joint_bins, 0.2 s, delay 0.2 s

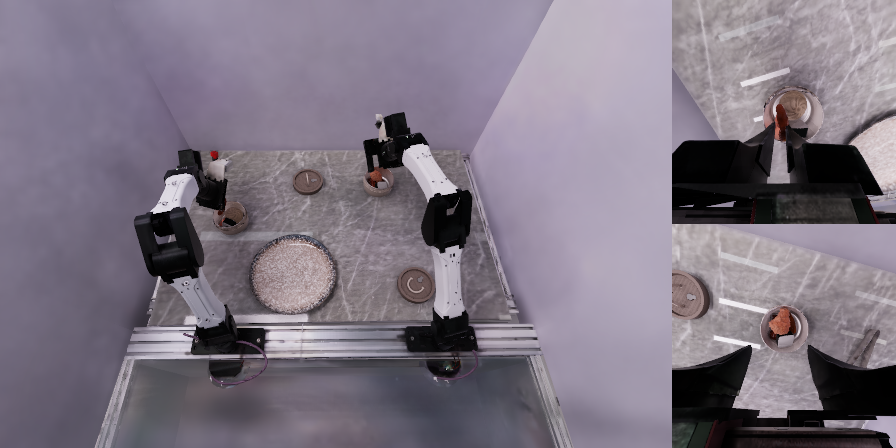R joints 14 131 125 -45 0 1, 551 -166 140, 60 15 -79, 24 -97 0, 88. L joints 13 107 83 -41 12 27, 413 379 93, 44 -12 -89, -27 -96 -1, 17. Camera -177 20 954, 52 -2 -86, -1 -100 2

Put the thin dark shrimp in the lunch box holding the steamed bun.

128 128 128 128 128 128 254 128 130 125 132 128 128 36
